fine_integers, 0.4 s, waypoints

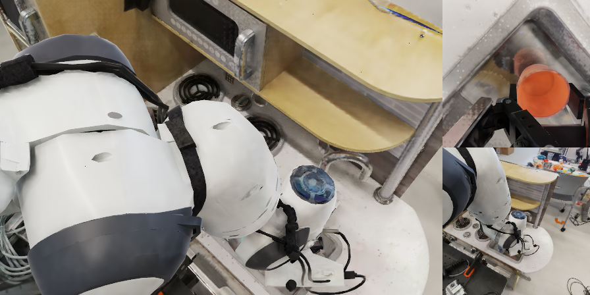R 552 -190 -14, -2 2 -100, -76 65 3, 57. Camera 238 -348 898, 37 41 -83, 74 -67 0
55159,-18984,-1367,13014,-28500,-442,5680

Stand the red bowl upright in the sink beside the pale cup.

55764,-19805,-3167,13383,-28385,54,1685
